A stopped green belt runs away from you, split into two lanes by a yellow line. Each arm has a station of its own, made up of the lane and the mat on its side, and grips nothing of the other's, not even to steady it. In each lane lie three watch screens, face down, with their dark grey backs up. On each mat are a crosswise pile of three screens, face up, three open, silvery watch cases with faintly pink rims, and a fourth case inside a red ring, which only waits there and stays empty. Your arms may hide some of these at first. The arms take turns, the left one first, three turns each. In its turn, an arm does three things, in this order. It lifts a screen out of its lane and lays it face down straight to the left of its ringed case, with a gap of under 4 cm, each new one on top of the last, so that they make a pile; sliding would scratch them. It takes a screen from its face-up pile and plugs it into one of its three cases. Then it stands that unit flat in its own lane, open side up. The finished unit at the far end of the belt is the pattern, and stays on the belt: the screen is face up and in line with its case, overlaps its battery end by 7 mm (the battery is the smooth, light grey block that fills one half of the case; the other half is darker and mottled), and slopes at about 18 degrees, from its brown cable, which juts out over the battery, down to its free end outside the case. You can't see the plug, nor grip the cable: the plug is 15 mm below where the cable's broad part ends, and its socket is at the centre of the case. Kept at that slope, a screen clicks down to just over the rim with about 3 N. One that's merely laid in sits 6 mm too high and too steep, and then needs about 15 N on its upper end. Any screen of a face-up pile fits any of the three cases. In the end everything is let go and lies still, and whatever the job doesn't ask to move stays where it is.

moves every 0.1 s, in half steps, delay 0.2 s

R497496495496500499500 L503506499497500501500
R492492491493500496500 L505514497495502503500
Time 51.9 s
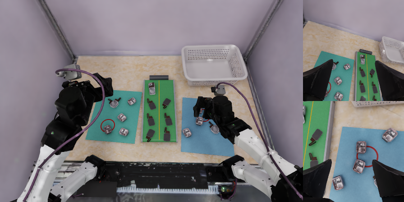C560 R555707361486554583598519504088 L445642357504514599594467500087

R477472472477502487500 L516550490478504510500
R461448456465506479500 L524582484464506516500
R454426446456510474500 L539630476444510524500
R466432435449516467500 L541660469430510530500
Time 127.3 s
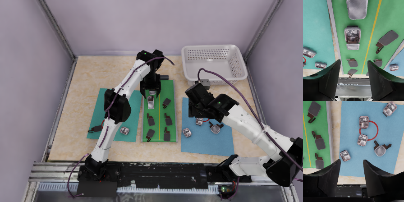C560 R544697351504581558600498495049 L489718379500600498600500501055

R411552611488554511500 L396460430569500488500
R412564613488560511500 L395474434570500490500
R419570611488562511500 L409494451563500494500
R427570607488562511500 L418502462551498497500
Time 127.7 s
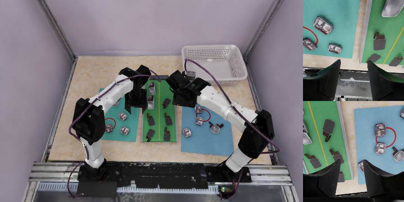C560 R526705369512586549597501475049 L469712354499599514600501500055

R447568584489552507500 L445506489538498499500
R464568560490544505500 L461508503525498501500
R490564526491530501500 L480508517516498503500
R504554508494520500500 L486512517509498505500
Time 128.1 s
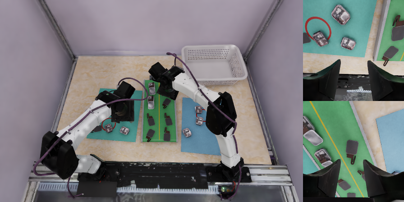C560 R513718386519589542588504452049 L459711346503594534600497500055

R511544499496514501500 L488512513506496506500
R511540499497510501500 L488510511505496506500
R510538501497508501500 L489512509503496505500
R510532503497506501500 L489512509
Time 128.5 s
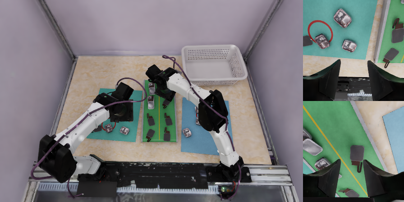C560 R512725386522590539584503446049 L459711347502593536600498499055

R509522505 L489510507
R510518503 L492508506
R511516499 L495504503
R511516497 L499504502
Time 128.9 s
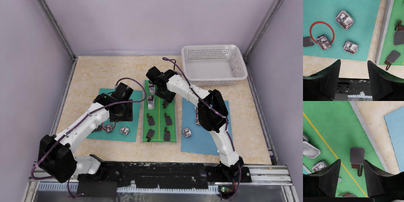C560 R512727386521589539584504446049 L458712348501593537600499501055

R512516495496504499500
R511516497496504499500
R509514497
R504506499
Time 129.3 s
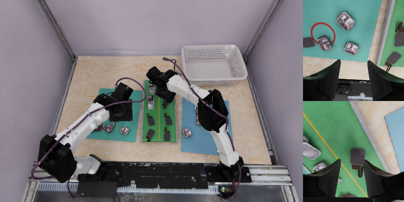C560 R512728386522589539584504445049 L458712348500593538600499501055

R501504498
R499504497
R501504498
R501504498
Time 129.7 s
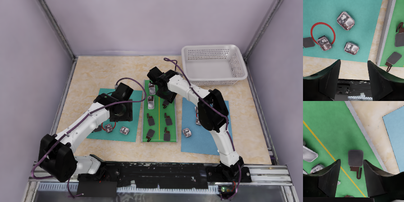C560 R513729386522590538583504444049 L458712348500593537600500501055

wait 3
R505502497499500497500
R509504497
R509510497497500497500
R509516497495500496500
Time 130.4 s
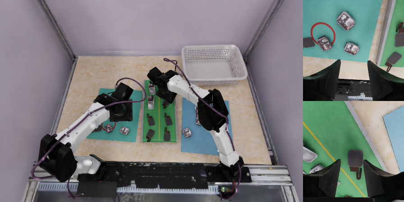C560 R513729386522590538583503444049 L458712348500593537600500501055

R506514500
R504516499497500497500
R504514499
R504512499
